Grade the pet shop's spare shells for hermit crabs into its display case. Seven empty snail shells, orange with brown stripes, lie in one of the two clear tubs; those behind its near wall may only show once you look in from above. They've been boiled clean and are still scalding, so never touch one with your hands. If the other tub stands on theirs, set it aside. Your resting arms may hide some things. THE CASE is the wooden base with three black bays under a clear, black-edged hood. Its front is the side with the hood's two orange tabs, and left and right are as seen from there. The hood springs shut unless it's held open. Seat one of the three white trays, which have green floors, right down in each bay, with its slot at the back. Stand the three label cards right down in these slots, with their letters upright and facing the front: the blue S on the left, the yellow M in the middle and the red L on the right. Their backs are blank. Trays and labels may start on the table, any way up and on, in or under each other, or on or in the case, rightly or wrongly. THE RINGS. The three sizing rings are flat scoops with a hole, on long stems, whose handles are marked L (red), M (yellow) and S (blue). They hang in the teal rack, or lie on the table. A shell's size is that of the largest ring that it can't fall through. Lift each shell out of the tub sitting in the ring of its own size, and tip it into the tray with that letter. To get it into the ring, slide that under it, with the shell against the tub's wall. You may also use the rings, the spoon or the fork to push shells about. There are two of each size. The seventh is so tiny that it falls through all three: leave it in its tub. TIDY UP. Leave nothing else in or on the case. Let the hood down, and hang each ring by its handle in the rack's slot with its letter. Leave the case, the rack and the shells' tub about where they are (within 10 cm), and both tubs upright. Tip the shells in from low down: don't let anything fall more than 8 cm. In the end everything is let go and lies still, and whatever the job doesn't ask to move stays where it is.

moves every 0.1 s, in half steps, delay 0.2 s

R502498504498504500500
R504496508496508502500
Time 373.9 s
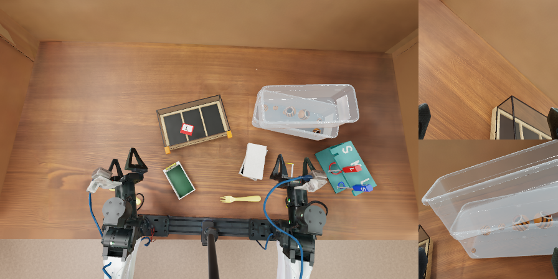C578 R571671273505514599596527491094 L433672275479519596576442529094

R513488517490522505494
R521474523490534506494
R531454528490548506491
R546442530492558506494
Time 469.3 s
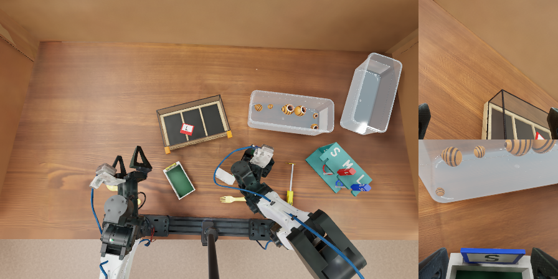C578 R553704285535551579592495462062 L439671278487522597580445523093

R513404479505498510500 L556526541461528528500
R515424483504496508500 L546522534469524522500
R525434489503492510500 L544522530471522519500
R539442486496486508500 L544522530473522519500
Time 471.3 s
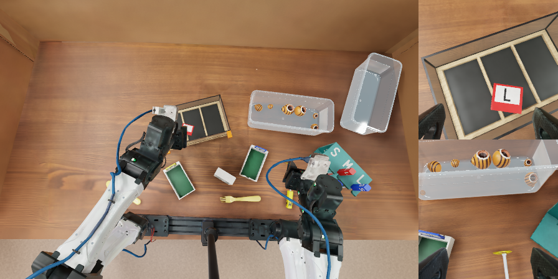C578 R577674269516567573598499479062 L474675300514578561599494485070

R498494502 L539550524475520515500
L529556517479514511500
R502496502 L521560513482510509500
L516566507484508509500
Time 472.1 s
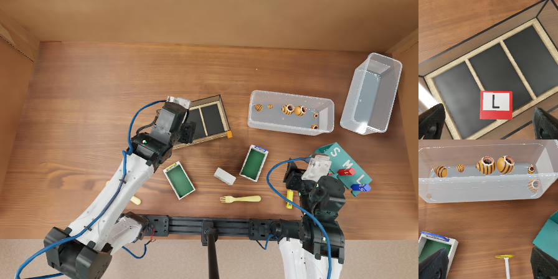C578 R576672269514565575598500482062 L480676304515584553597499474070

L508568502482504507500
L508566502482504507500
L508566500482504509500
L506566500482504509500
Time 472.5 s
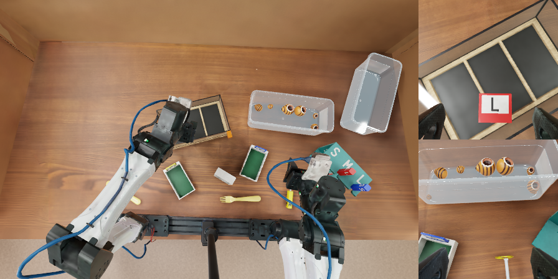C578 R576672269514565575598500482062 L481677304515584552596499474070

L506564500484504509500
L506554500486502507500
L504542498488502505500
L502528498492500502500
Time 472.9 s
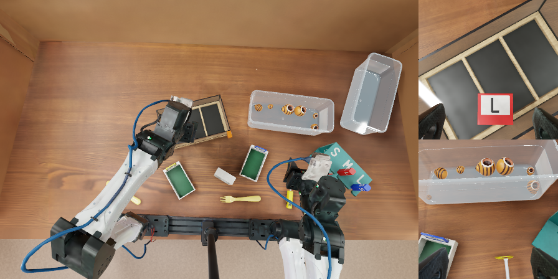C578 R576672269514565575598500482062 L481681305514586550596500473070

L500516498
L500506498
L500506498
L500506498
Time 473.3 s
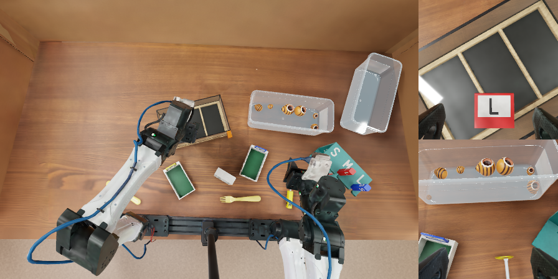C578 R576672269514565575598500482062 L482685305513588546596500472070

L500506498
L498504498
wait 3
L500506500
L502512500
L504526500502500500500
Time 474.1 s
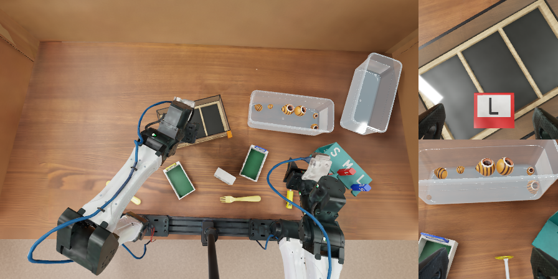C578 R576672269514565575598500482062 L482685304513588546596500472070

L508532498
L504528496
L502524498
L502520500502498500500
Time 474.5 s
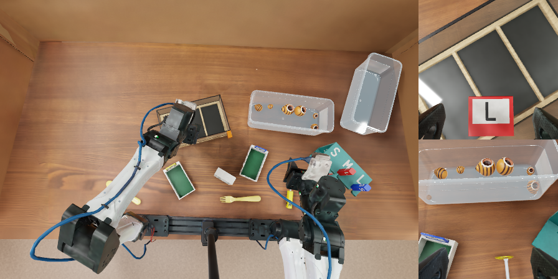C578 R576672269514565575598500482062 L483689304514587547596500471070

L502520500
L500518498
L498516502
L498514504
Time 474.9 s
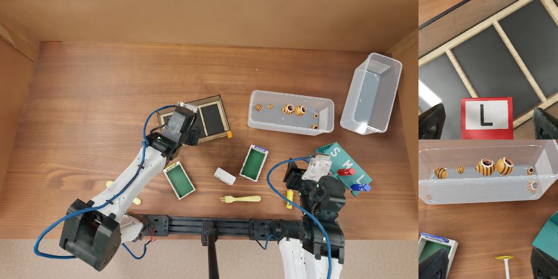C578 R576672269514565575598500482062 L484693304515587547596500471070

L500516506
L498512504
L496510500
L496510498
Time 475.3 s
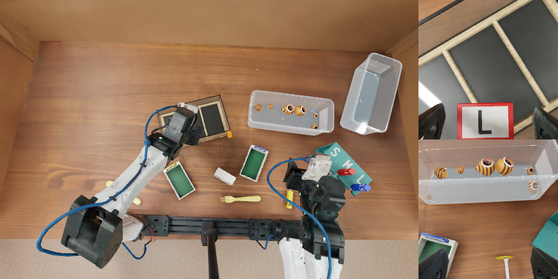C578 R576672269514565575598500482062 L484695305515586548596499471070

L494510498
L496510498
L494510498
L494510498
L496508498
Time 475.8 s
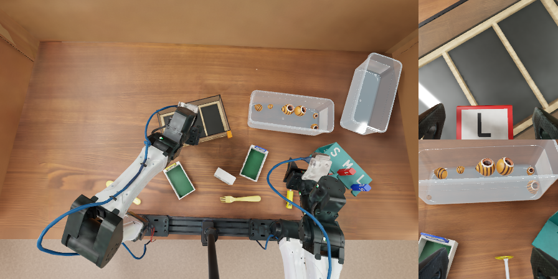C578 R576672269514565575598500482062 L484695305515586548596499471070

L496508496
L496508498
L496508498
L496508496
L496508496
L496508496
L496508498498500502462
L496508496498500502462
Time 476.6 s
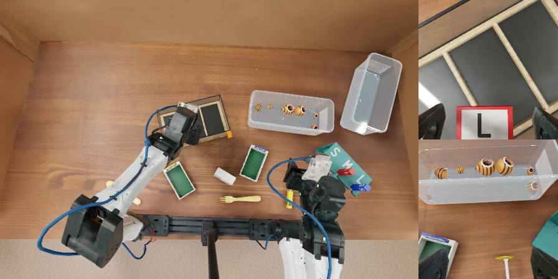C578 R576672269514565575598500482062 L484695305515586548596499472070

L494508494498500502482
L494508494496500502490
L494508494496500502490
L496508494496500502490
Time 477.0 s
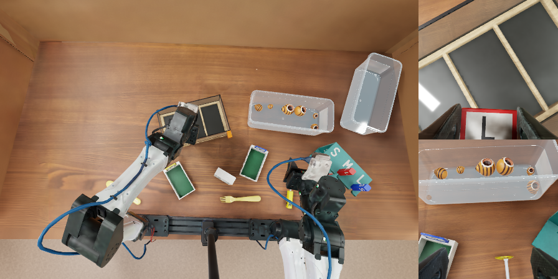C578 R576672269514565575598500482062 L484695306515586549596499472043

L496508494
L496508494
L496508494
L496508494
L494508494
L494508494
L496508494
L496508494
L496508494
L496508494
L496508494
L496508494
L494508494
L498488502500500500490
L505466512504500498490
L505438510
L506408510506502498490
L514408493510514495490
L527408483516526491490
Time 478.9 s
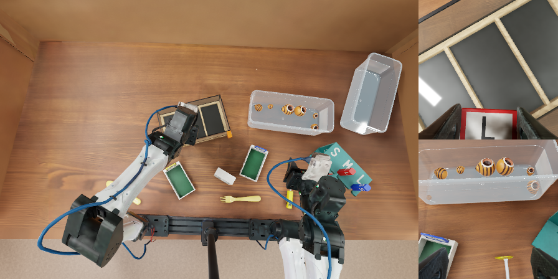C578 R576672269514565575598500482062 L483695303512590543596501472043

L536422456516540491490
L539444436512550491490
L536472422506556494490
L536488418504556496490
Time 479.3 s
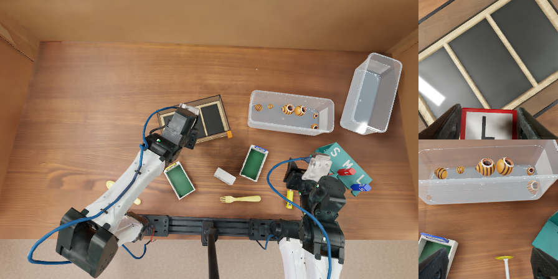C578 R576672269514565575598500482062 L485689299516588544593501463043

L531482444506544494490
L533486448508544492490
L535494446507546490490
L534490454507540490490
